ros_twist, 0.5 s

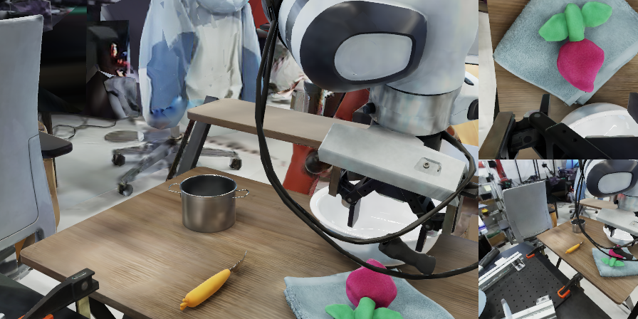R 582 -138 118, 20 16 -97, -13 98 13, 80. Camera -37 -376 459, 75 56 -36, 60 -80 0

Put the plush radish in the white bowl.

twist: {linear: {x: -0.031, y: 0.009, z: 0.003}, angular: {x: -0.13, y: -0.01, z: 0.12}}
gripper: {position: 0.080}
